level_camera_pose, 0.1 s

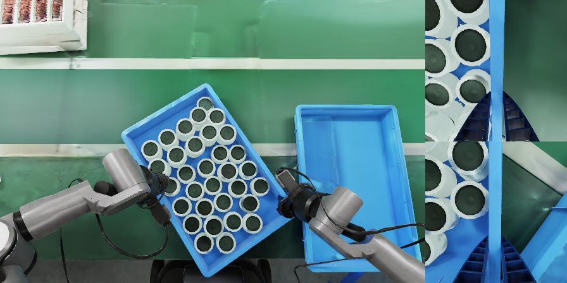R 250 911 31, -15 97 21, 83 0 56, 17. L -167 901 40, 7 99 -9, -82 1 -57, 17. Camera 978, 1 97 23, 100 -2 0
R562728258485597521583500556017 L458725260507599491418501443017

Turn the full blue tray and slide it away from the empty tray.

R562728258485597521582500557000 L458725259508599490418500442000
